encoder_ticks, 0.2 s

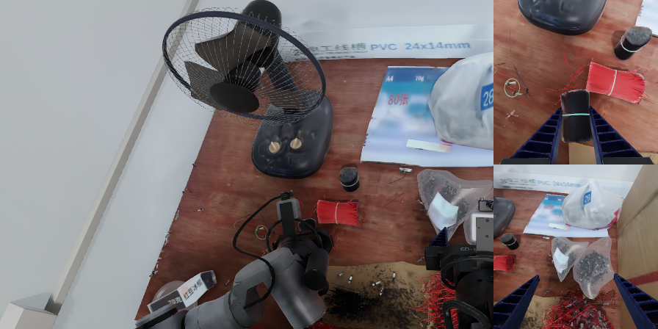R joints -10 -8 -6 -138 -15 87 -94, 435 -214 225, 79 14 -59, 18 -98 1, 103. L joints -28 15 -42 -104 -13 96 18, 416 119 74, 59 25 -77, 39 -92 0, 38. Camera 174 -180 984, 35 46 -82, 31 -88 -36
1931,1958,1984,478,1881,3037,984,103,1726,2221,1569,863,1896,3142,2255,38

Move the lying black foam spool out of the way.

1931,1958,1984,478,1881,3037,984,103,1696,2211,1550,884,1913,3112,2288,0
